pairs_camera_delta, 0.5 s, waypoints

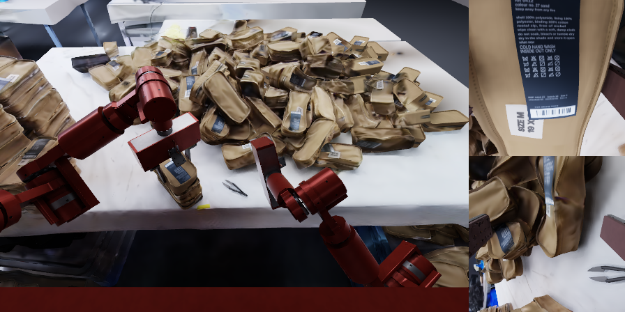R 71 1 677, -12 -30 95, 28 91 32, 93. L -170 42 651, -5 60 80, -76 50 -42, 80. Base. Head 0 49. Camera 653, 0 -66 -76

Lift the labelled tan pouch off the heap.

R: position x=-14 y=+15 z=+73 rotation rx=+14.2 ry=-4.5 rz=+1.4 grip=+1 | L: position x=-1 y=-27 z=-36 rotation rx=+0.0 ry=-0.3 rz=+0.1 grip=+14 | base forward=+0 left=+0 turn_left=+0.0 | head pan=+0.0 tilt=-0.2
